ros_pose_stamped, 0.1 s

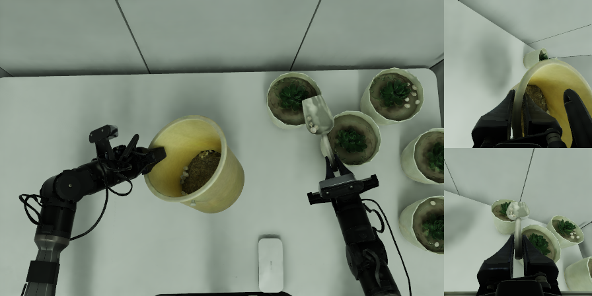R 427 -281 196, 88 6 -47, 18 -96 22, 11. L 473 94 219, 32 -69 -65, 2 -68 73, 11. Camera 327 -33 1146, 16 -1 -99, -8 -100 0
right_pose: {position: {x: 0.4271, y: -0.2810, z: 0.1959}, orientation: {x: 0.846, y: 0.136, z: 0.514, w: 0.047}}
right_gripper: {position: 0.0111}
left_pose: {position: {x: 0.4731, y: 0.0937, z: 0.2187}, orientation: {x: 0.906, y: 0.076, z: 0.144, w: 0.392}}
left_gripper: {position: 0.0113}

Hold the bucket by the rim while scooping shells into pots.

right_pose: {position: {x: 0.4305, y: -0.2820, z: 0.2028}, orientation: {x: 0.839, y: 0.134, z: 0.525, w: 0.045}}
right_gripper: {position: 0.0000}
left_pose: {position: {x: 0.4718, y: 0.0935, z: 0.2164}, orientation: {x: 0.906, y: 0.077, z: 0.140, w: 0.393}}
left_gripper: {position: 0.0000}
